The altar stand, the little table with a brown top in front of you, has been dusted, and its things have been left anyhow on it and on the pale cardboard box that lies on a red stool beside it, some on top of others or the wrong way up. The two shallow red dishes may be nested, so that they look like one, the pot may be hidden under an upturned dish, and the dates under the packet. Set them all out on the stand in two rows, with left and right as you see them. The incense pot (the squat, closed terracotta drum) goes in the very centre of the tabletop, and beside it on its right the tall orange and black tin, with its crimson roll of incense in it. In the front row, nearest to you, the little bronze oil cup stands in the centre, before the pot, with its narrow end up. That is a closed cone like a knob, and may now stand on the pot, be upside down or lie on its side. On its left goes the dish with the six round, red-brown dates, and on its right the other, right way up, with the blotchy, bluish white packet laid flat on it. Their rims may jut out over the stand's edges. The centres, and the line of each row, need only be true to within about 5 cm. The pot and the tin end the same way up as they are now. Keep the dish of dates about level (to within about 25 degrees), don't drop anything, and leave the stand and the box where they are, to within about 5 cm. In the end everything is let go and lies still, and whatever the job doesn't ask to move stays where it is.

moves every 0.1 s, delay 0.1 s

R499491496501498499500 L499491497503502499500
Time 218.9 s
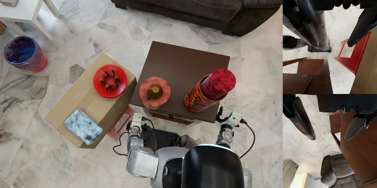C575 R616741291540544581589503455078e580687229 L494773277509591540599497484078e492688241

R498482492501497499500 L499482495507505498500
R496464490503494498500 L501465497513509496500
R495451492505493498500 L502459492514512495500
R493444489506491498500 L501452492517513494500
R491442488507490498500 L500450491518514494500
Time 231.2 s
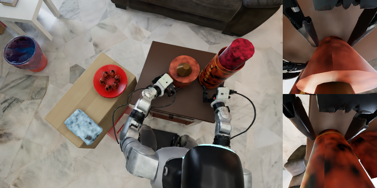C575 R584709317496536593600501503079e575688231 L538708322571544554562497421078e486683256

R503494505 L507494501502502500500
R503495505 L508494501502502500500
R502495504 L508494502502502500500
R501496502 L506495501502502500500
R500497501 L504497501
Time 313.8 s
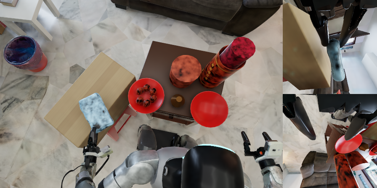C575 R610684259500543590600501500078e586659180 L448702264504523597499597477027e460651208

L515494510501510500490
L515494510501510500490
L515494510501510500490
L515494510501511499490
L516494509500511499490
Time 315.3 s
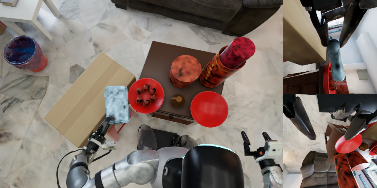C575 R610684259500543590600501500078e586659180 L465696274546523586490597480027e455646217

L518494508502512499490
L512496506502509500490
L513497505501509500490
L514497505501510499490
L518496506501512499490
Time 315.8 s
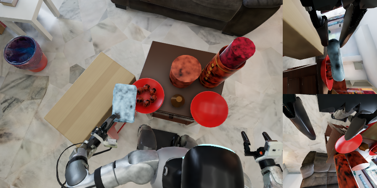C575 R610684259500543590600501500078e586659180 L471694277558522578487598483027e454645221

L519496505501512499490
L512497503500508500490
L513497504500508499490
L515497504501509499490
L518497505501511499490
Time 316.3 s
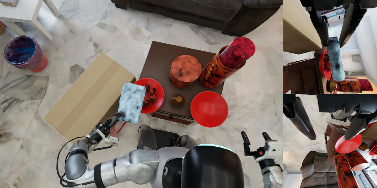C575 R610684259500543590600501500078e586659180 L476693278568522570485598484027e453645225

L519497504501511500490
L515498503500509500490
L516498503500509500490
L517498504500509500490
L519498503501510499490
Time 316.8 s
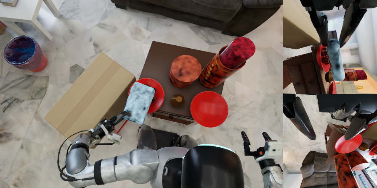C575 R610684259500543590600501500078e586659180 L483692280578522559483598487027e453645229

L519498503501510499490
L519498503501510500490
L519498502500510500490
L520498501500510500490
L520498501500509500490
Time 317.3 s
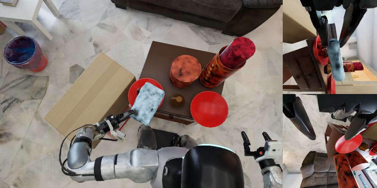C575 R610684259500543590600501500078e586659180 L490692281584521549482598489027e453647232

L520498501500509500490
L520498502501509499490
L519498502501509499490
L519499501501508500490
L519499500500507500490
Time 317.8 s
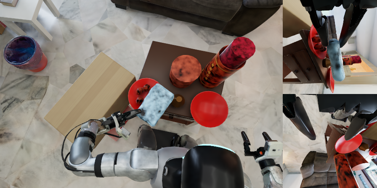C575 R610684259500543590600501500078e586659180 L497691281590521538481598491027e453649236

L520498500501507499490
L520497501501507499490
L520497501501507499490
L520497501500507499490
L521497501500507498490
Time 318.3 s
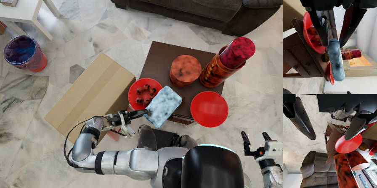C575 R610684259500543590600501500078e586659180 L506692281593522528479597493027e454652238

L518496501501506498490
L517497500501505499490
L518497501501504499490
L521495502501504498490
L522495502501504498490
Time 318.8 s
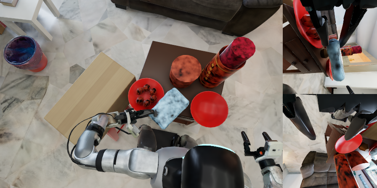C575 R610684259500543590600501500078e586659180 L512692281595522522479597494027e455655241

L521495501501504499490
L521495501501504499490
L521495502502504498490
L522495502502504498490
L521495502502503498490
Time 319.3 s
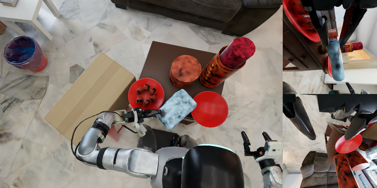C575 R610684259500543590600501500078e586659180 L519692281596523517478597494027e456658243

L521495502
L521494502
L522494503
L522493503502501499490
L522493502
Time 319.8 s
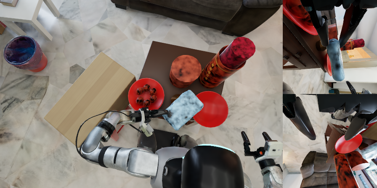C575 R610684259500543590600501500078e586659180 L527693281596523516478597494027e458663244

L522493502
L522493502
L522493502502500499490
L522494502
L523493502502499499490
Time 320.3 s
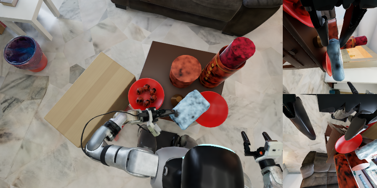C575 R610684259500543590600501500078e586659180 L534694281596525516476597493027e461667245

L523493502502498498490
L522493501502498498490
L522493502502498499490
L522493501
L522493501503499499490
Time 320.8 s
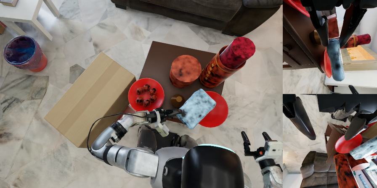C575 R610684259500543590600501500078e586659180 L541694281595525520476597491027e464672245

L522494501503499499490
L522495501503498499490
L521494501503499499490
L520494501503499499490
L519494501504499499490
